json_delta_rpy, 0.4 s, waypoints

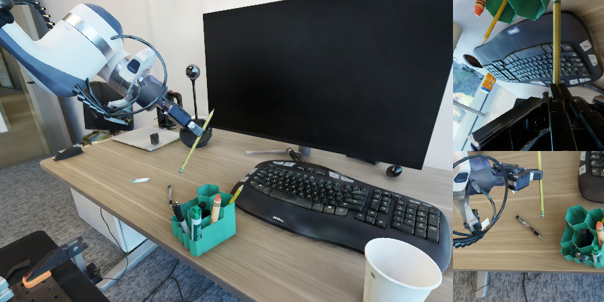R 643 87 210, 42 -62 -66, 58 74 -33, 6. Camera 258 -332 388, 70 60 -38, 64 -77 -4

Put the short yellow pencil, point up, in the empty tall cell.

{"arm": {"position": {"x": -30.9, "y": -73.3, "z": 14.6}, "rotation": {"roll": 2.6, "pitch": -18.9, "yaw": -23.7}, "grip": 0.00}}
